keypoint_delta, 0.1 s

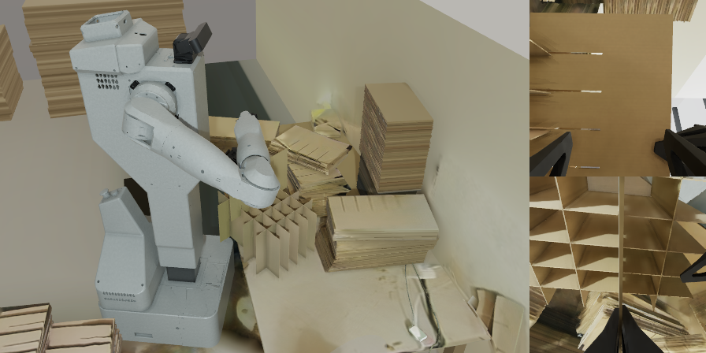R -36 1066 1619, 12 99 11, -70 1 71, 2. L -78 1128 1714, 94 1 -34, 1 -100 -1, 72. Camera 1420, 0 56 83, 100 0 0

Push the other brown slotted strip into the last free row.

R499523500494500503500500496 L501498498500495501501504501
